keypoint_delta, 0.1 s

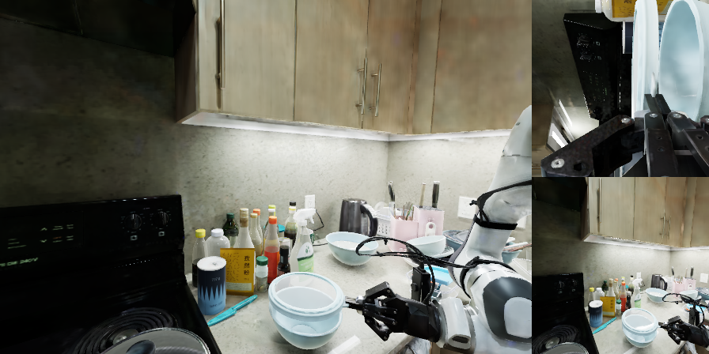R 208 346 498, -94 0 35, 0 100 0, 3. Camera 469, 0 9 100, 100 -2 0

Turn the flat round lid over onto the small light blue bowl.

R500507500500503499500494500
